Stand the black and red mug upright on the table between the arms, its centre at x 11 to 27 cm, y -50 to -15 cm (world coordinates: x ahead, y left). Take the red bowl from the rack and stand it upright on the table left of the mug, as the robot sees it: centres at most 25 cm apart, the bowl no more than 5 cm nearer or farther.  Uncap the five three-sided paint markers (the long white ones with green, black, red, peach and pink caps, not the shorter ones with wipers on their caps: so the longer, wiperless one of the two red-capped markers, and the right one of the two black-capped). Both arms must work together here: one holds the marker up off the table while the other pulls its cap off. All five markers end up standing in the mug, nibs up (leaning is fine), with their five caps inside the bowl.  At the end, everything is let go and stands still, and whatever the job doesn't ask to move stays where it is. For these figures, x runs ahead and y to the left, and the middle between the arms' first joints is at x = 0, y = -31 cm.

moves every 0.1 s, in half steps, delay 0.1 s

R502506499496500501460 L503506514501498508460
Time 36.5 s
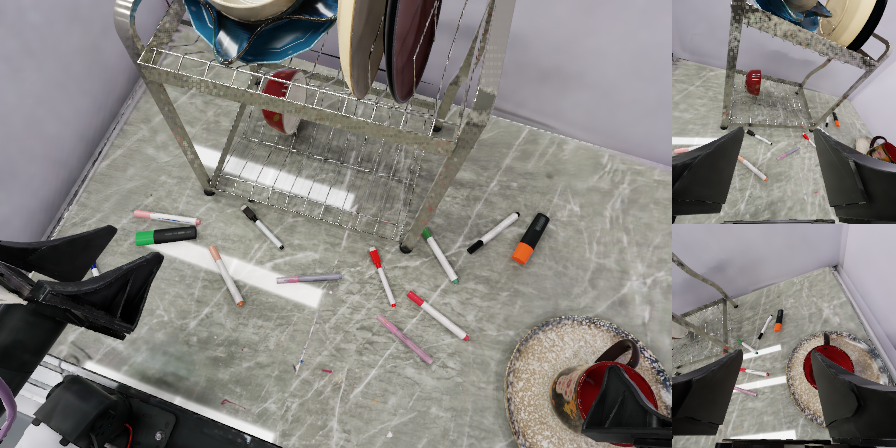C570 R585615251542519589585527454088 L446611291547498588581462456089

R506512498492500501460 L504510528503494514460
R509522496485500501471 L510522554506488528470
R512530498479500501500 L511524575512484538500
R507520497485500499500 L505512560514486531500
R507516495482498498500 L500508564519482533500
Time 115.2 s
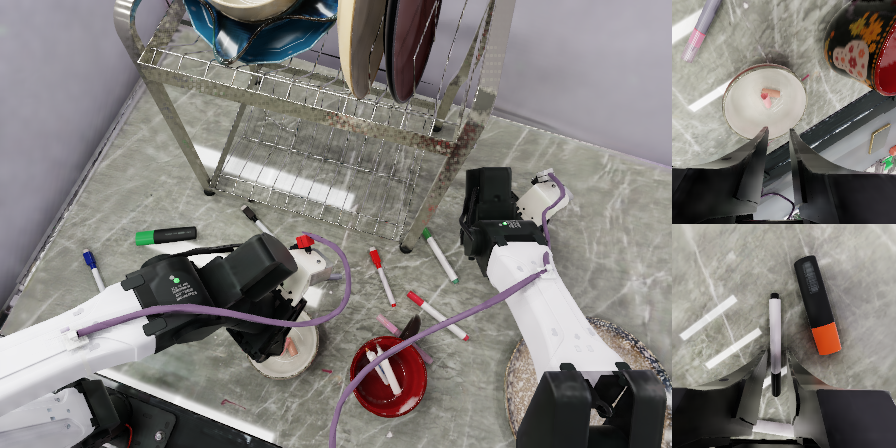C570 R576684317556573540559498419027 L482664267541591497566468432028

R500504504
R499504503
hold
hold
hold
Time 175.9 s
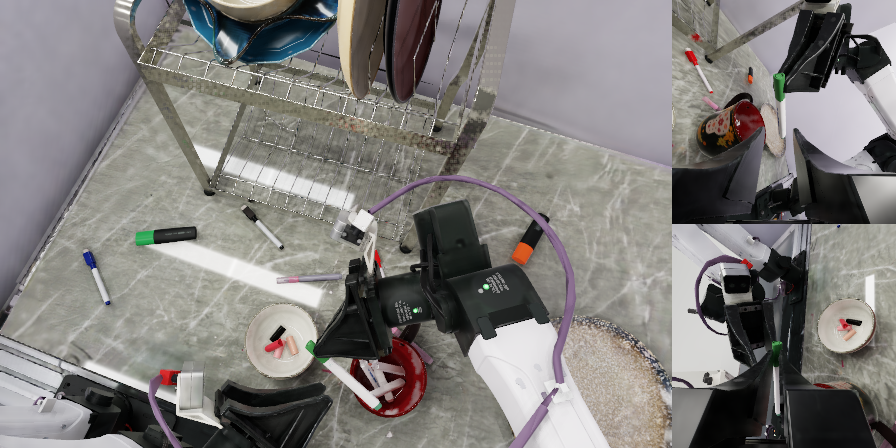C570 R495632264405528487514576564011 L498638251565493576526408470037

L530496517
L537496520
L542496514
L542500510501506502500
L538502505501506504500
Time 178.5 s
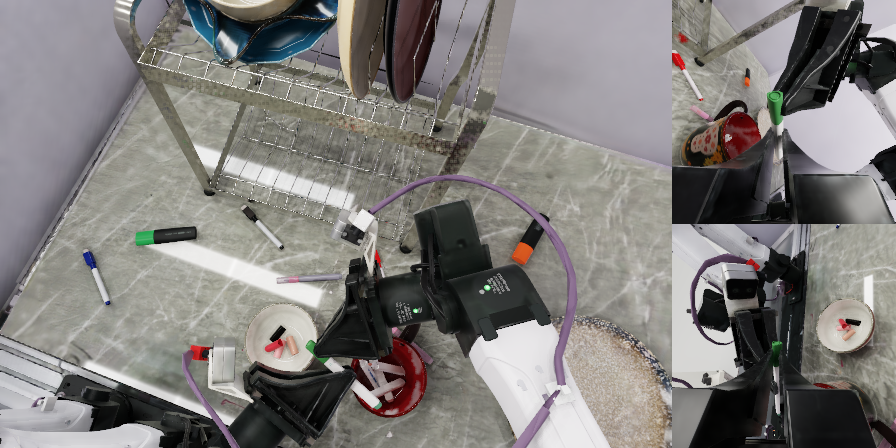C570 R496631264405529488514575564011 L506637257566494575526408470011

L498498501500498500490
R497494503505498502490 L505506490501506504490
R494488507508498505490 L511512479503512507490
R491482510514496508490 L518520468504518509490
R490476512517496511490 L521524460505524513490
R489472517519496512490 L524530455506528515490
R487468518522496513490 L526532450506530517490
R486466520525494514490 L529534446506532517490
R486466520525494516490 L528536445507534519490
R484462521525494516490 L531538441507536519490
R484462521528494517490 L529538442507534519490
R488464513521494516490 L520526456505526513490
R489470504514494514490 L514516469504518509490
R491476499509494512490 L511510477502514506490
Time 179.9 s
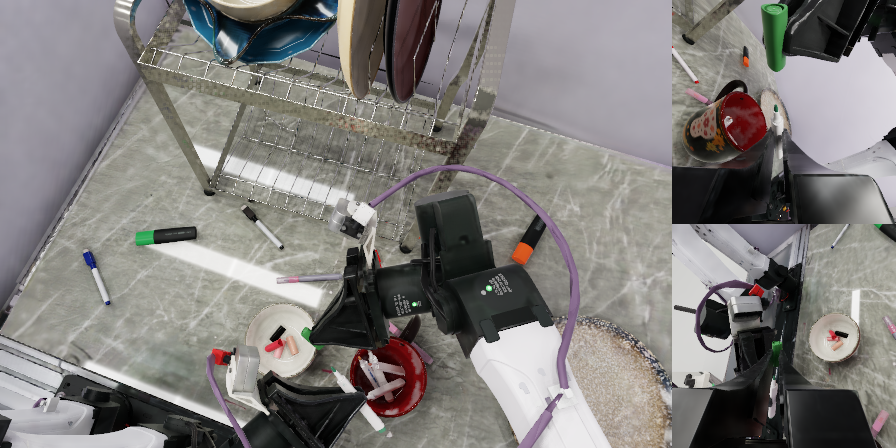C570 R494629267404526490511568573011 L510642250576498565529412464011

R492480496505494509490 L506506483501510504490
R493482494503494507490 L505502485501508502490
R493484494501494508490 L504500488500506500490
R493484494501494508490 L504500488500506500490
R493486494500496506490 L504498488500506500490
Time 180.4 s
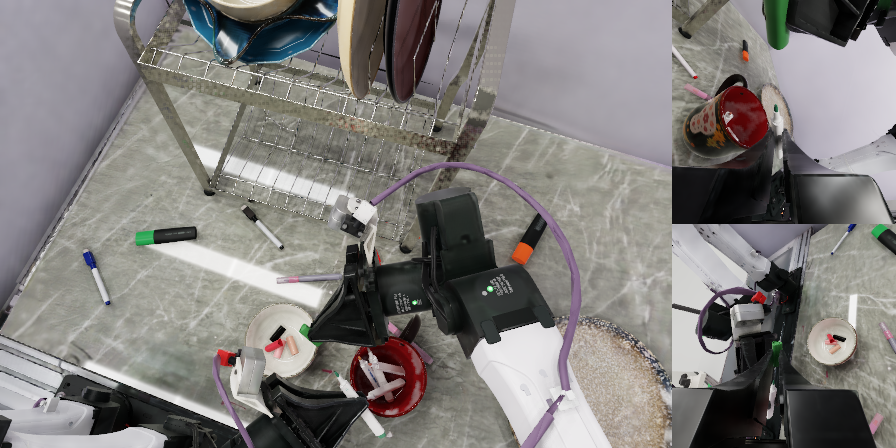C570 R494627268404524490509566575011 L511643249578499563530412462011

R494490496 L503498490
R497494497 L502498495
R497496497
hold
hold
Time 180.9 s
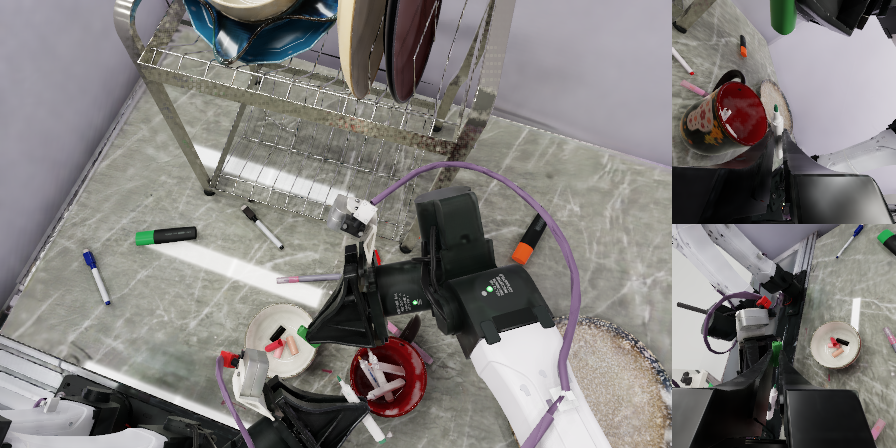C570 R493626267403522489506566575011 L511644248579500561529413461011

L500496500
L500496500
L499496503
R501504502
R501504502
R501504502
R501504502
R501504502
R501504502
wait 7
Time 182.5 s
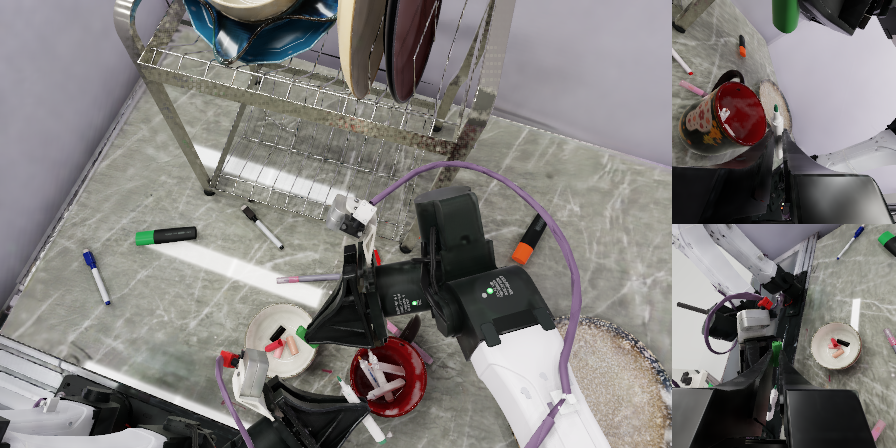C570 R493625267403522489506566575011 L511643248580500561529412461011

hold
R498516501504500494491 L488496496
R494528500511502489490 L476490494
R487550500520504480491 L451482489
R483572500529504470490 L428484484
R487564500527504475490 L435506492504496509490
R491568504534506470490 L437514496505494513490
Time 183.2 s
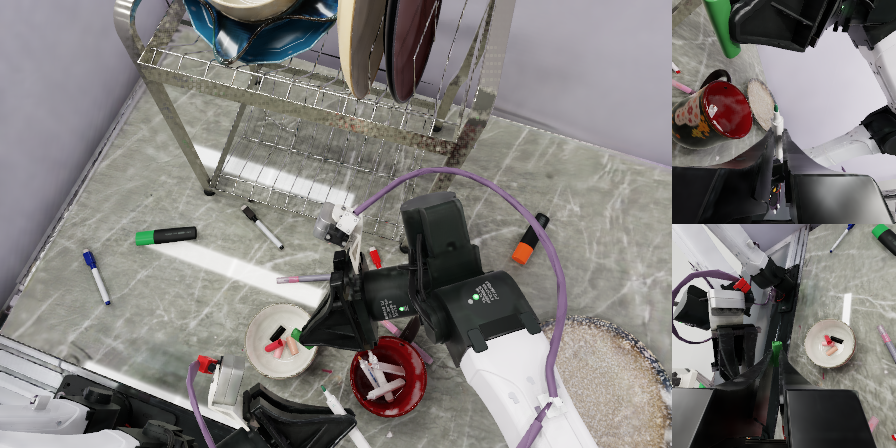C570 R491631266405530490511561579011 L505635244581495558521410463011

R490572508539508468491 L437524498507492519490
R488584507546508463490 L442530498508494522490
R484588508549508460490 L452524499507494519490
R487590516551508459491 L473538508510492522490
R489590521552510461490 L488554509512492526490
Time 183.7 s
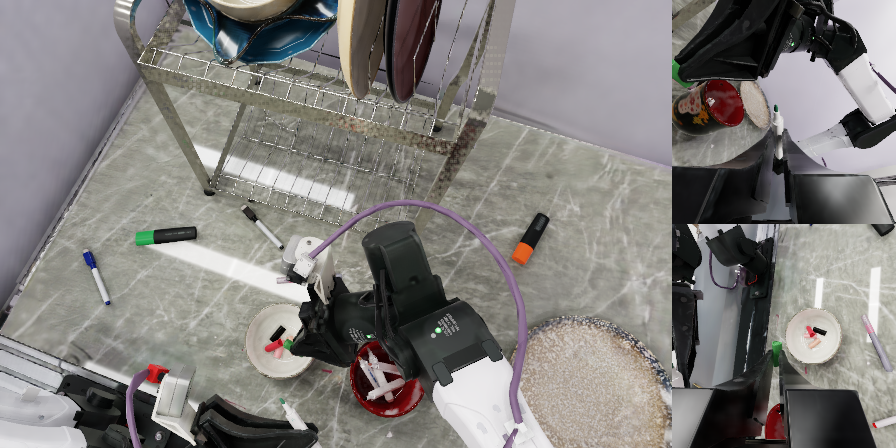C570 R487644264413548498522543588011 L495629242581493558518408465011

R490588525554510461490 L494554507511494524490
R490586525554512461491 L495546504510496520490
R490584529549510467490 L495542504509498518490
R491578533545510472490 L495540504510498515490
R498558535535510480491 L497536503507498514490
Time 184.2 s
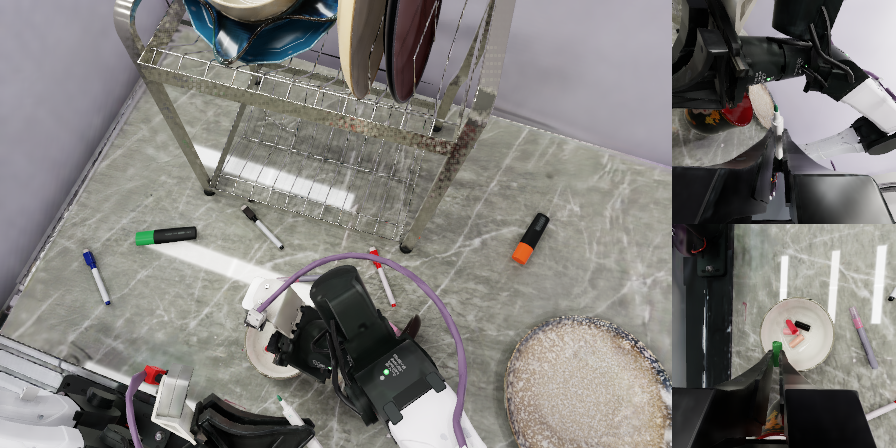C570 R483661263425565512529516594011 L494632242580496560523410464011

R498556535526508488491 L499524503506498511490
R498560529516506492491 L500508500504498505490
R498566522511504494491
R499566513506502493491
R497554510507502495491
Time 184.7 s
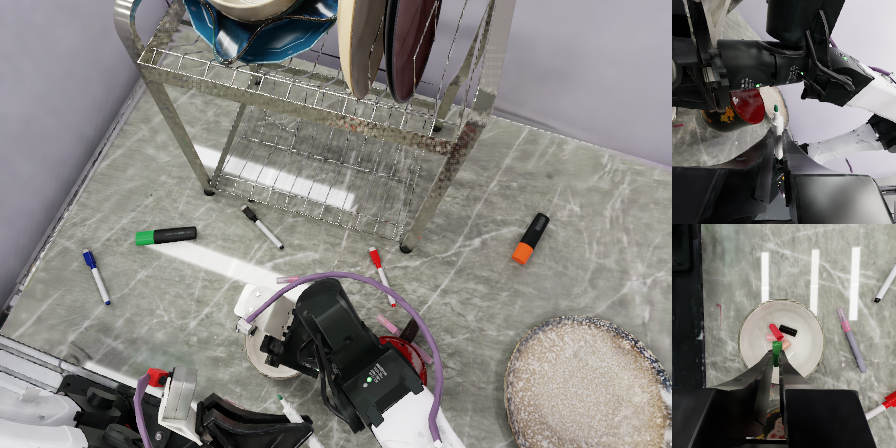C570 R481668267429567521532505594011 L494636243580499560529413461011

R497542510507502495491 L501494502
R498538507507502495491 L501494502
R500540504505502496490 L500494500
R501544504505502496491 L500494500
R503546503 L500496500
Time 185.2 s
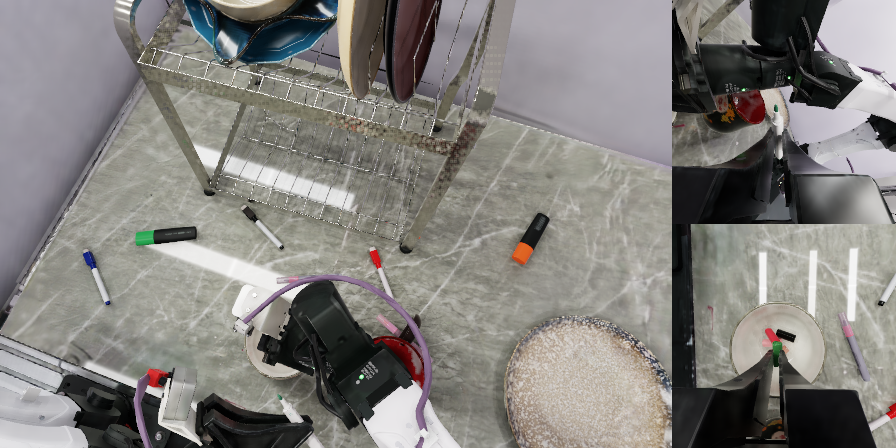C570 R480672268429567522532503595011 L494636243580499561529413460011

R503542503502502495491
R503534501
R504528500
R504526500
R506526500
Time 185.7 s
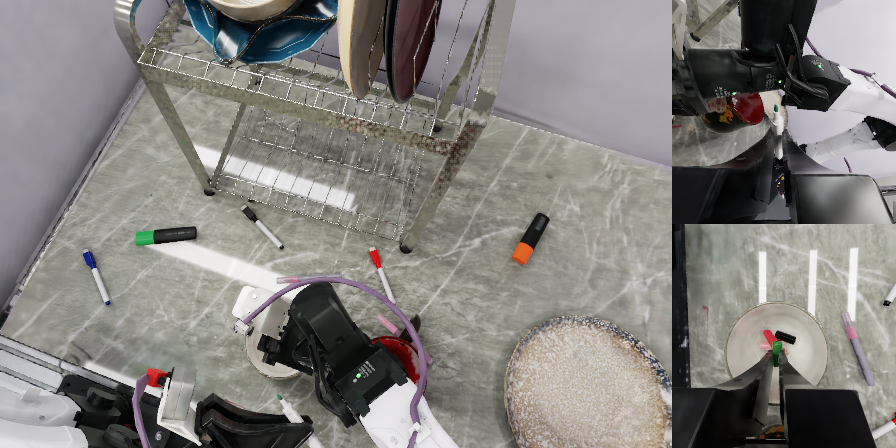C570 R479674268429567522532503595011 L494636243580499561528412461011

R507526502
R506524500
R504516500
R502508499
R503506497
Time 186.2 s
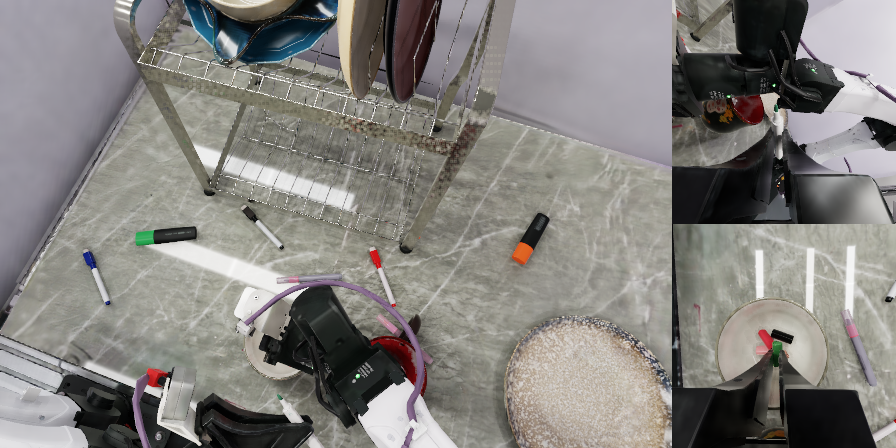C570 R480677269430568524534501594011 L494636243580499561528412461011

R500504496
R500502496
R500504496
R500502496
R500502496
R500502496
R500502496
R500502496
R500502496
R500502496
R501502497
R501502497
R501502497
R501502497
R501502497
R501502497
R501502497498500501517
R501502497498500501517
R501502497498500501515
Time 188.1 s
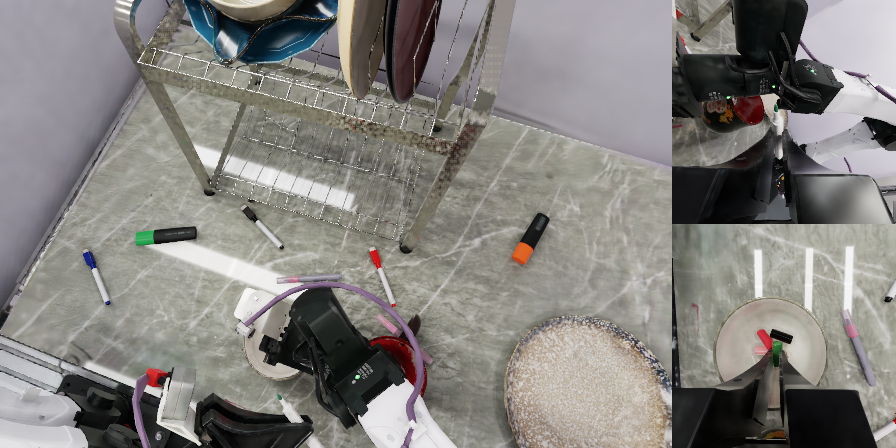C570 R480677269431568524533501594018 L494636243580499561528412461011

hold
R500494504
R500494504
R500494504
R502480506
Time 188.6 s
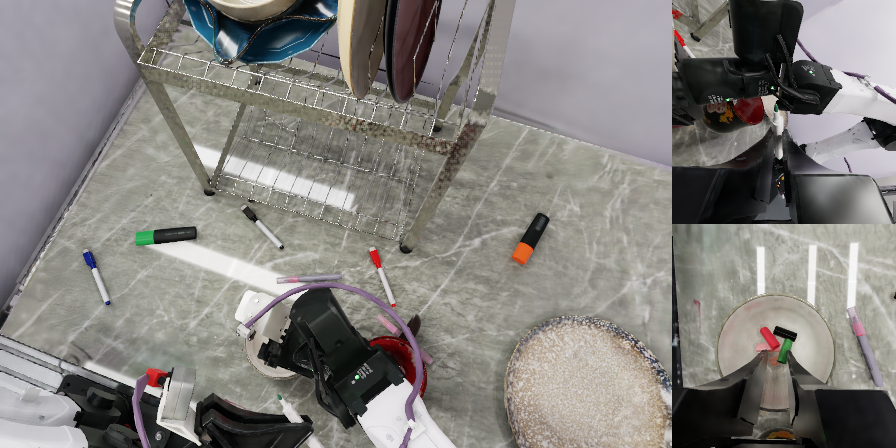C570 R480678268431569522533502594026 L494636243580499561528412461011

R506464504
R513436501
R523408498
R518410502
R528402507508508504500
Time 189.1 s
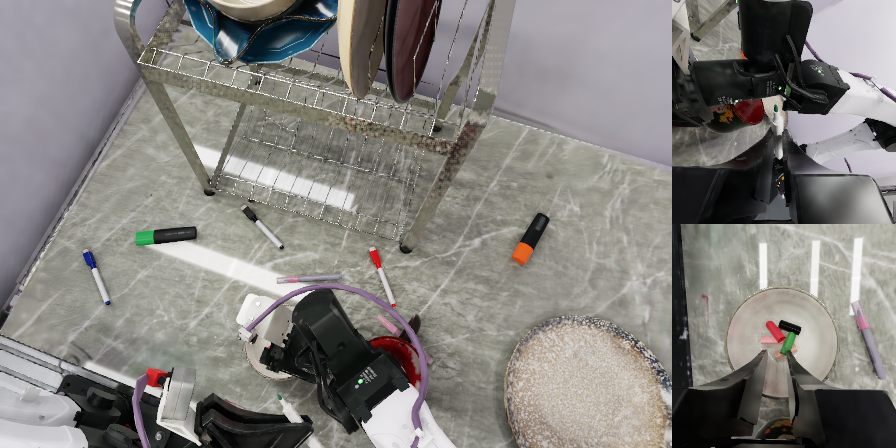C570 R482675265432570521533504594026 L494636243580499561528412461011

R544404514508516504500 L502500499
R548414514508518504500
R564416517510526503500 L509502507499498509490
R576426514507534502500 L516504513500496517490
R590438511504540500500 L522502518500494522490
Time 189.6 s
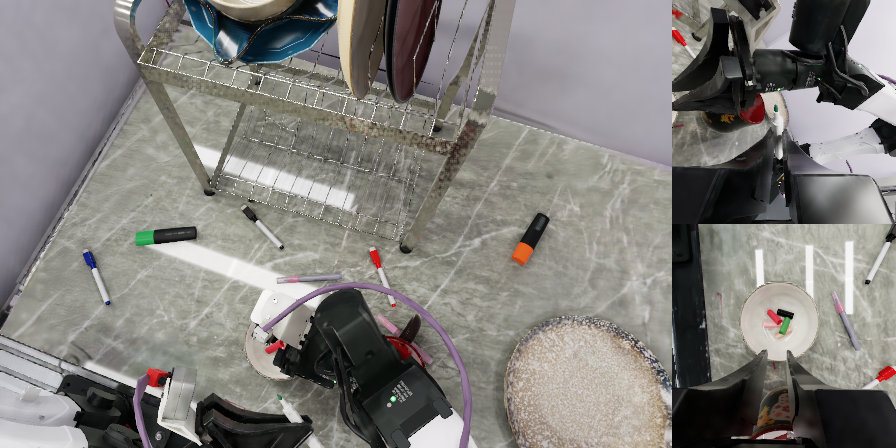C570 R489662265432568527538502592026 L494637243579500561531413461011

R599450508504546499500 L529494521499492526490
R603454506504546499500 L534496522499492532490
R598460506503546497500 L534504523499492537490
R601462507501546497500 L535514525500490540490
R601464507501548497500 L533524526500490545490
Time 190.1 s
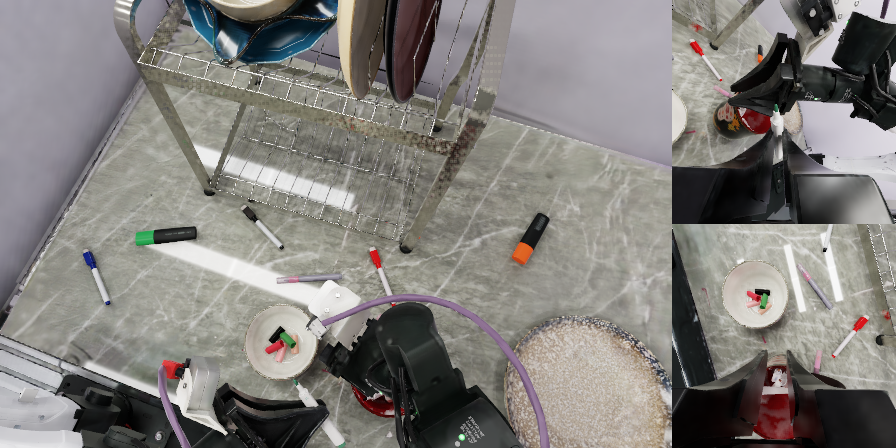C570 R505654266439567543558501581026 L499635248574512566545419463011

R598470504501546497500 L529522526499490543490
R601474501504546499500 L528518528499490543490
R603476500504546499500 L526514531498490541490
R599480501504544499500 L525514531500490539490
R599480503504546499500 L525514531500488540490
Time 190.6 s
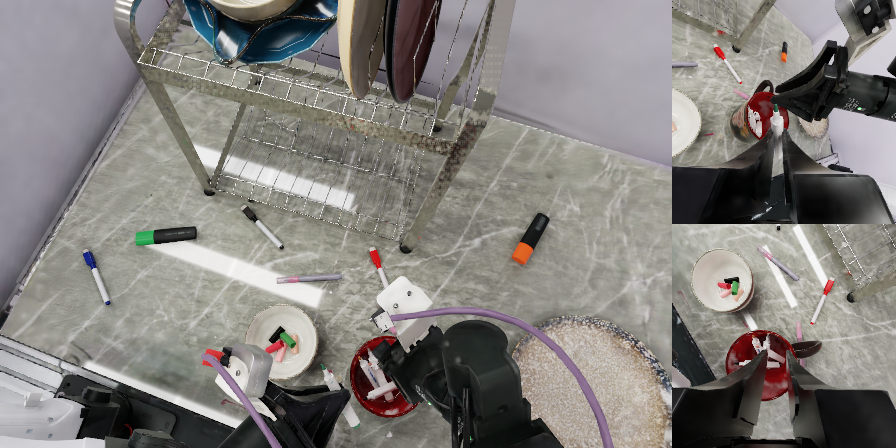C570 R522649265452567557576500565026 L505638252565529570566433467011

R601484503504546499500 L525512531498488541490
R596490500501544497500 L524508529500488539490
R601492501503544497500 L523508532500488539490
R601494501503546497500 L519512533500486540490
R596496500504544499500 L519510533500486539490
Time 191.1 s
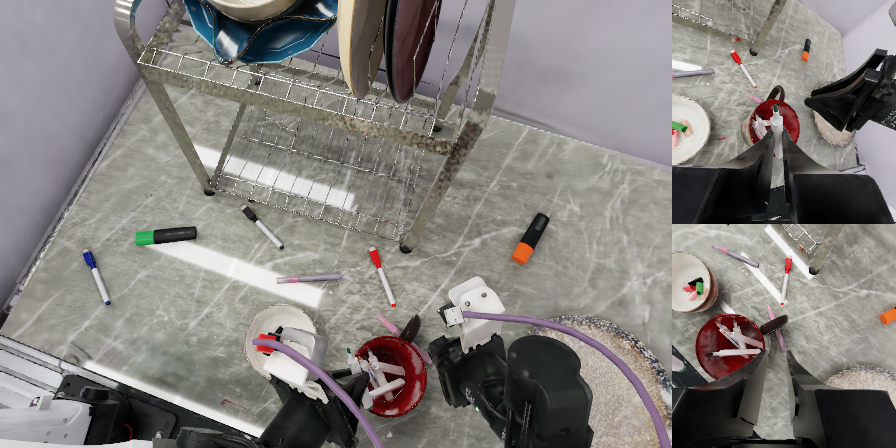C570 R538648266467566567589500545026 L511639257552542574582450471011

R598496499504544499500 L520510537501486542490
R600498499506544498500 L519510540500484545490
R584498501506538498500 L513508536500486539490
R563496502506530498500 L514510537499484543490
R543488507507522497500 L510512539501484549490
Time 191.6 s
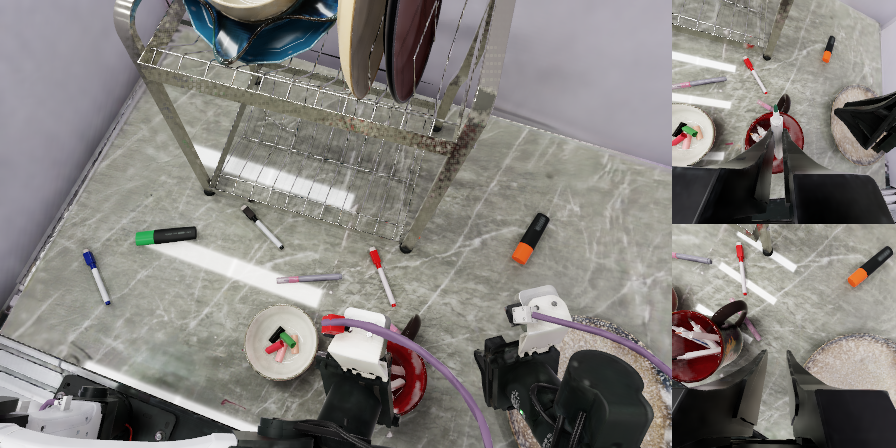C570 R555650264483567572597500522026 L518641263536552577593470478011

R531484510507516497500 L518512542503482552490
R523484511507512497500 L514522542501482555490
R521484509509510496500 L489550523502486546490
R519482510509510496500 L476566505503488535490
R519484510509510496500 L467554497502492523490
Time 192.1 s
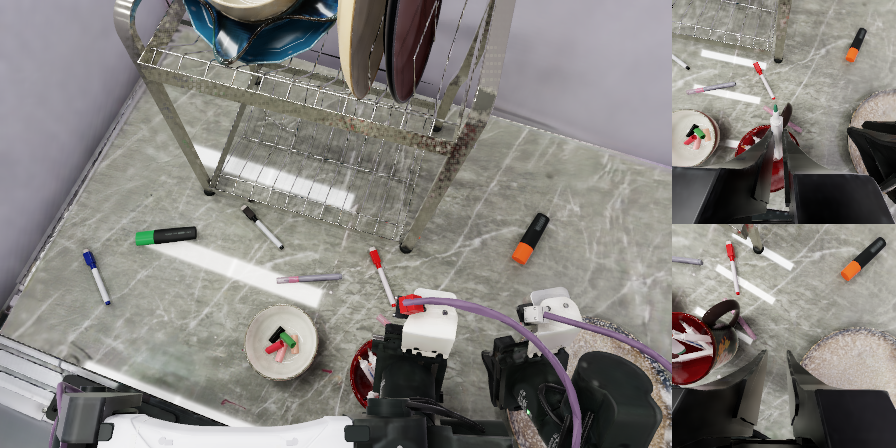C570 R557651264486568572598501519026 L526645268516559579599493485011

R519482510509510496500 L475550490503494514490
R516482509509508496500 L483550489504496509490
R510486509506506498500 L488552485505498507490
R505492507 L495546487
R501496504 L499540492
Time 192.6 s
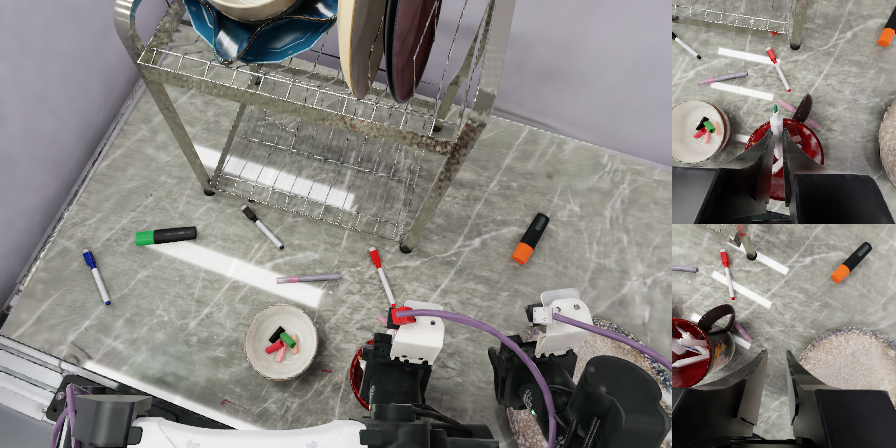C570 R559649265489565575599499515026 L521654266509560579599501487011

L501528497
L502524499
L502522499
L500526496
L499528496
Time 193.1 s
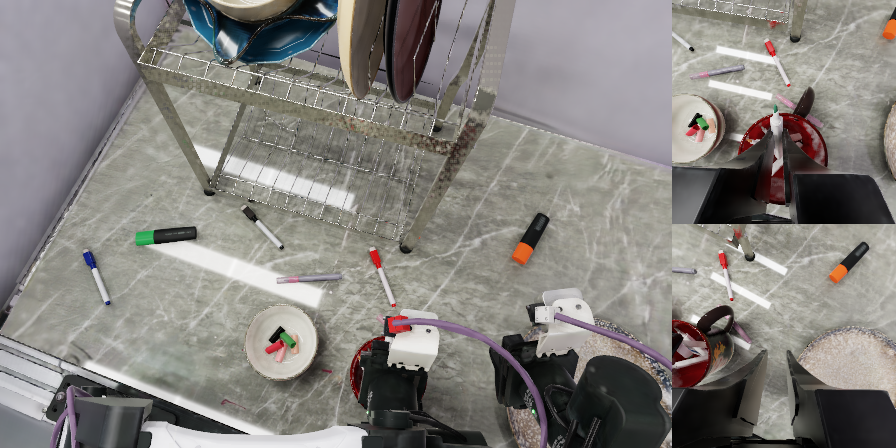C570 R559649265490565575599498514026 L521658264510560579599500488011

L499528496505498502490
R499496503 L497524499505498502490
R499496503 L498518501505498502490
R499494503 L499514503505498502490
R498494501 L498512501503498503490
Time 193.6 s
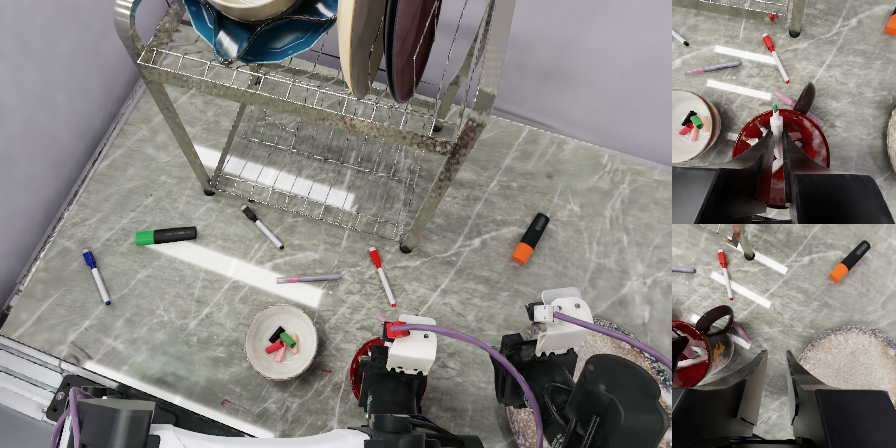C570 R559649265490566575599499514026 L522660263510560579599499488011

R500496500 L496512501504498505490
L496512501504498505490
L496510501504498505490
L496506501
hold
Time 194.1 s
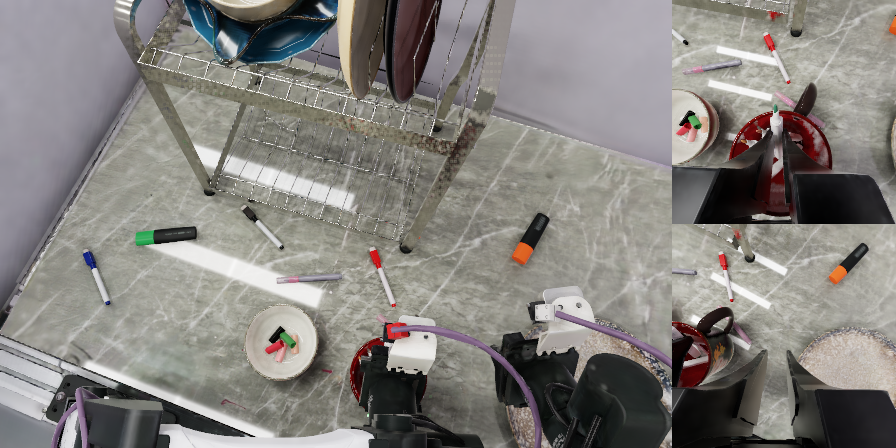C570 R559649266490565575599498514026 L522662263509559580599500489011

L498492501
L498490505
L500490506
L504490505
L505490502
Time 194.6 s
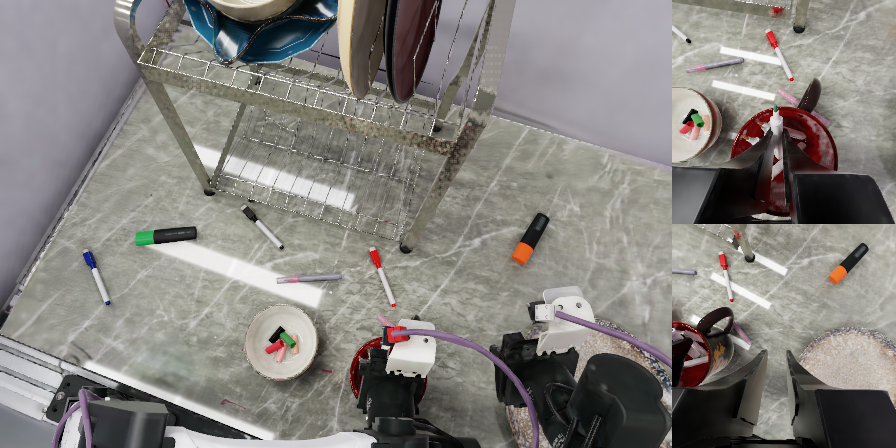C570 R559649266490565575599498514026 L521663263508560580599503489011

L505492502
L503494503
L501498502
hold
L501498502502502499518
L501498502501500497518
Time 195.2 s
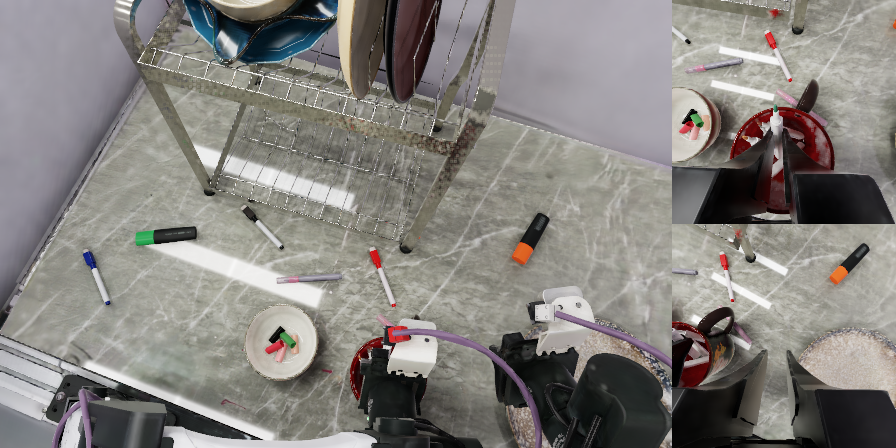C570 R559649266490565575599499515026 L521662263508559580599502489011

L501498502502500499516
hold
hold
hold
hold
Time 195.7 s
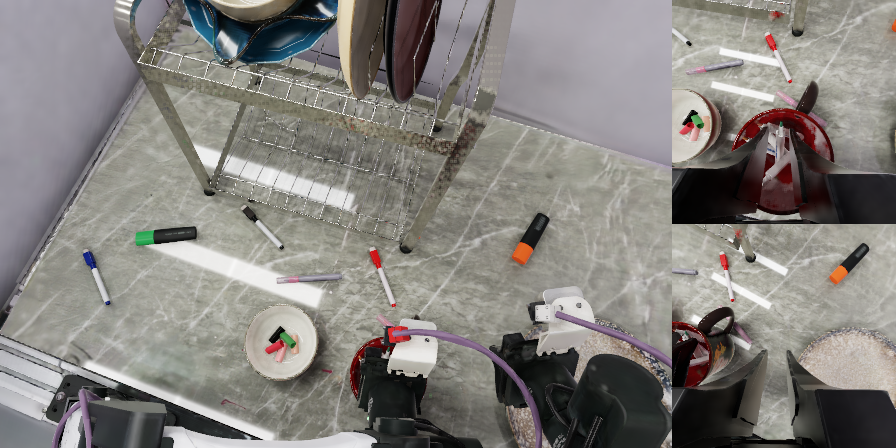C570 R559649265490565575599499515026 L521662263508559581599502489028

L500488496
L500476494
L498450488
L494430483
L470418488
L444418498
L408420517
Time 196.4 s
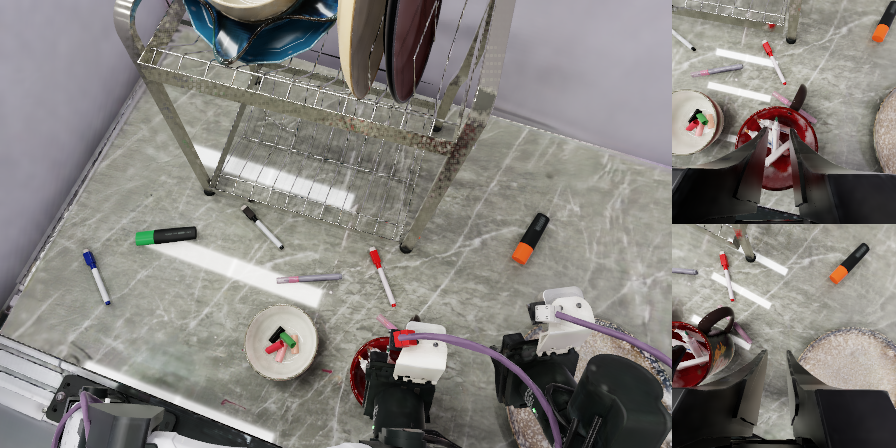C570 R559649265490565575599499515026 L522654261510558581599500488028

L387410530
L392422530
L409438532
L445470523
L464496513500502511500
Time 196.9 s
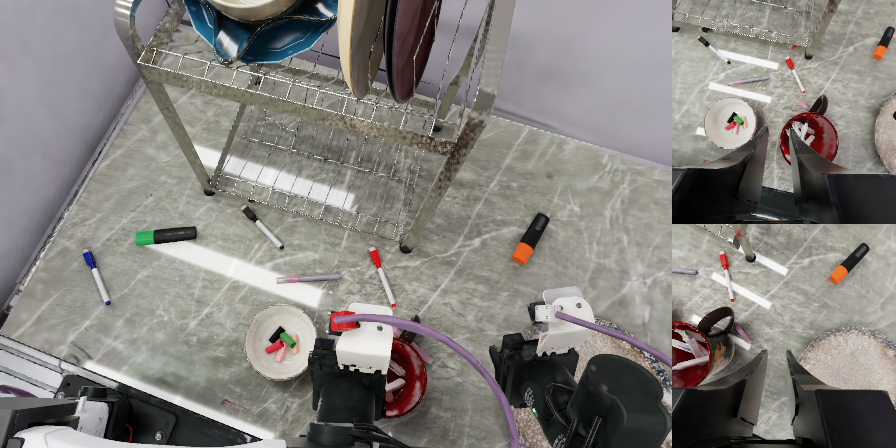C570 R559649265490565575599499515026 L507639264511558581599496489028

L478506508500502511500
L481506507501502508500
L485500506
L488498507
L489494506
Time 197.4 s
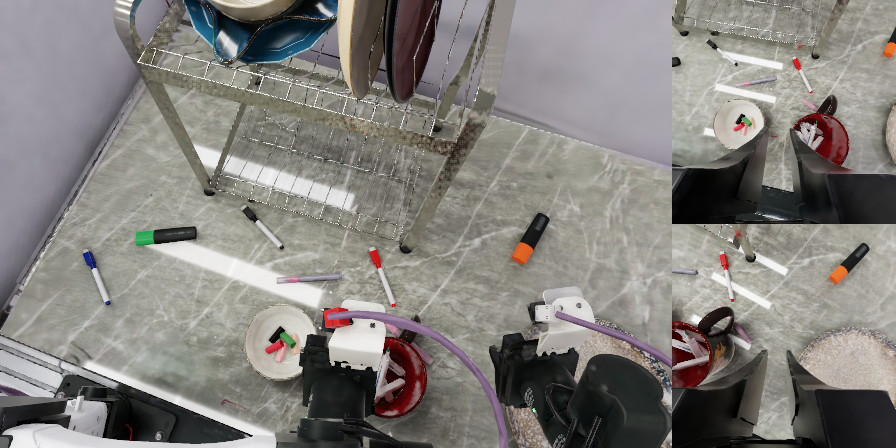C570 R559649265490565575599499515026 L505640265510558581599501488028

L493494505
L495496504
hold
hold
hold
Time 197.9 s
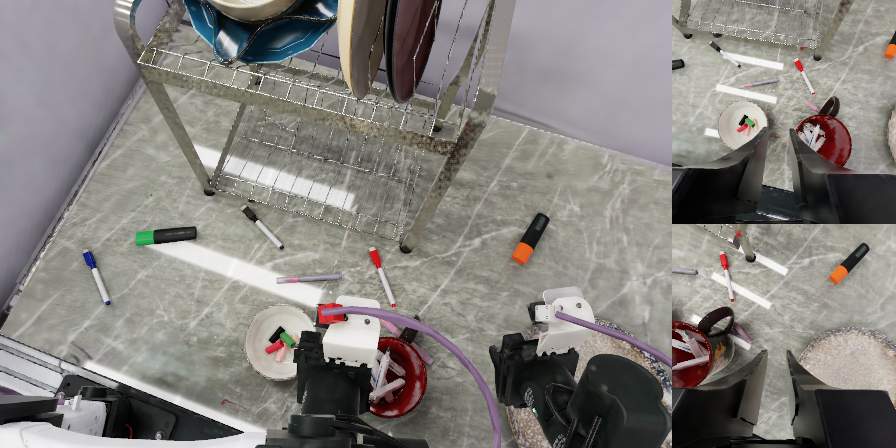C570 R559649265490565575599499515026 L504638266510558581599501488028

hold
hold
hold
hold
hold
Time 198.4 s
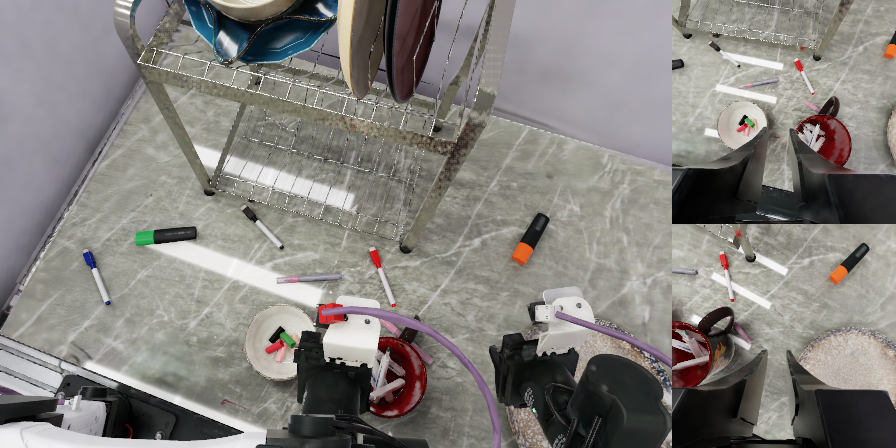C570 R559649265490565575599499515026 L504639266510558581599500488028

hold
hold
hold
hold
hold
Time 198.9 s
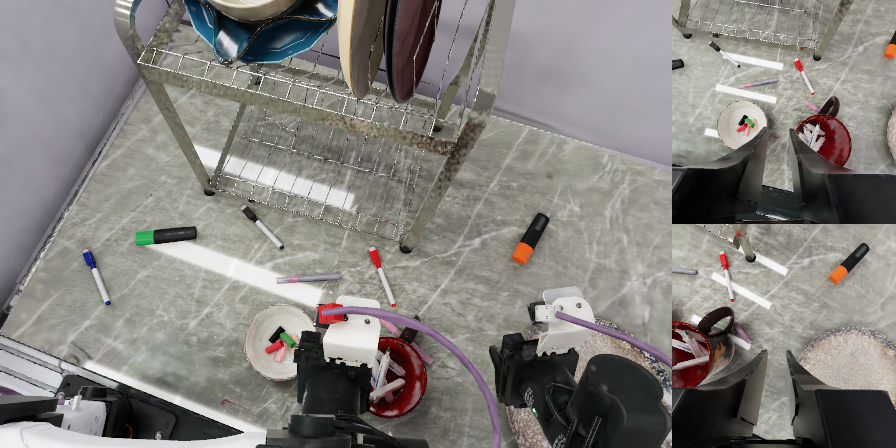C570 R559649265490565575599499515026 L504639266510558581599500488028

hold
hold
hold
hold
hold
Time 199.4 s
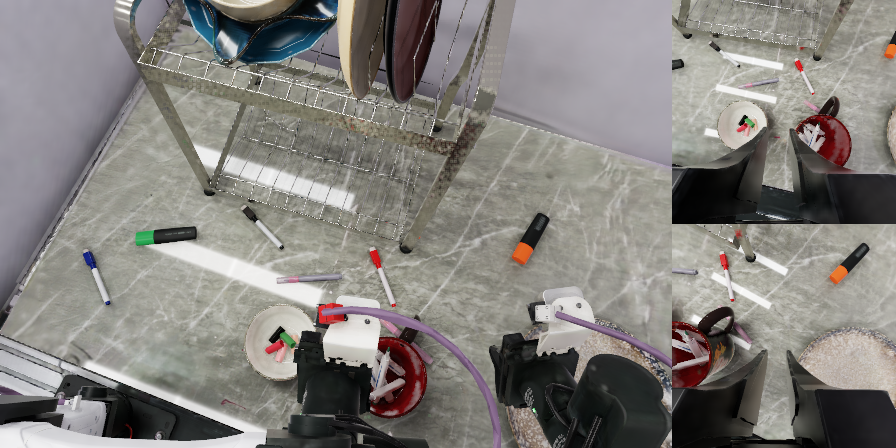C570 R559649265490565575599499515026 L504639266510558581599500488028

done
